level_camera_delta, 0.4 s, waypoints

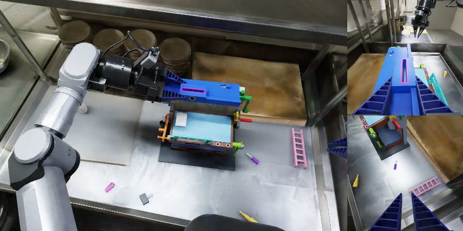R 448 635 272, -50 79 36, 58 0 81, 20. L 33 561 417, 97 20 -13, -14 0 -99, 42. Camera 851, 0 86 51, 100 0 0

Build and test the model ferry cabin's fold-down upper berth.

R500500500500500500501 L506499498500502500458
